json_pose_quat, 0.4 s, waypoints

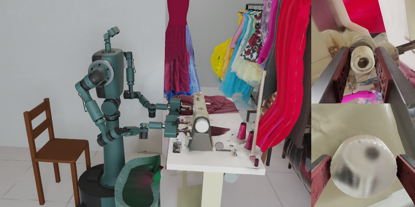R 558 -269 116, 100 -2 0, -2 -89 -46, 54. L 570 66 113, 100 -1 -2, -1 35 -94, 20. Camera 523 -1837 840, -10 93 -34, 99 11 0
{"right": {"position": [0.558, -0.269, 0.116], "rotation": [0.158, -0.684, 0.174, -0.690], "gripper": 0.054}, "left": {"position": [0.570, 0.066, 0.113], "rotation": [0.571, -0.404, 0.589, -0.404], "gripper": 0.020}}

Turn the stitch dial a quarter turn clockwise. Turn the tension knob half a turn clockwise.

{"right": {"position": [0.558, -0.268, 0.115], "rotation": [0.258, -0.653, 0.274, -0.657], "gripper": 0.046}, "left": {"position": [0.570, 0.068, 0.113], "rotation": [0.676, -0.188, 0.688, -0.185], "gripper": 0.014}}
